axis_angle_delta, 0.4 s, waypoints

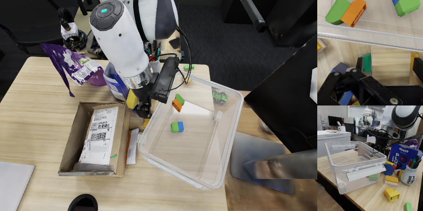R 507 182 63, 7 23 -97, 95 -31 0, 79. Camera 753 194 554, -46 1 -89, 1 100 1

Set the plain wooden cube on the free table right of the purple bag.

position: 0.0 0.0 0.0; rotation: -0.86 0.04 0.51 0.1; gripper: 3.9
